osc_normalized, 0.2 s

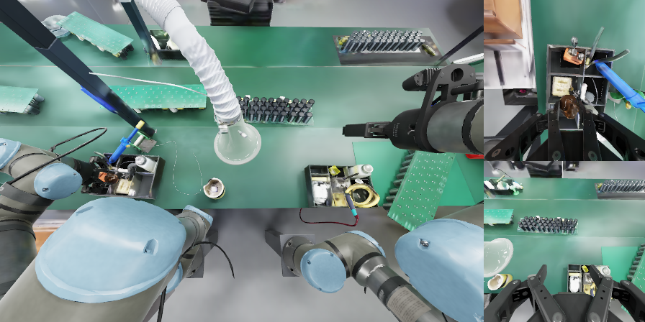R 374 -310 431, 50 1 -87, 1 -100 0, 88. L 317 553 152, 6 -1 -100, 100 1 6, 42. Camera 163 10 789, 33 -1 -94, -1 -100 1

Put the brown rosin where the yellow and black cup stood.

[0.000, 0.000, 0.000, 0.000, 0.000, 0.000, -1.00, -0.008, -0.205, -0.001, 0.007, 0.041, -0.041, 0.32]
